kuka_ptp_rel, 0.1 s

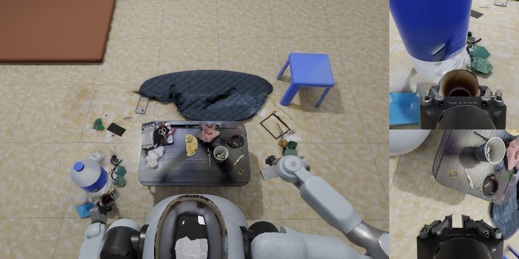R joints 60 -7 -111 130 -18 -18 -62, 352 -343 455, 35 -1 -94, 88 34 32, 19. L joints 97 -60 -36 -67 -38 -3 7, 261 534 78, 68 17 -71, 24 -97 0, 74. Camera -16 -11 1585, 44 1 -90, 1 -100 -1

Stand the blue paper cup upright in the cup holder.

R: GRIP(19.4)
L: PTP_REL {A1 3.77, A2 1.39, A3 -1.94, A4 -4.94, A5 -0.89, A6 1.23, A7 0.02}
L: GRIP(68.5)
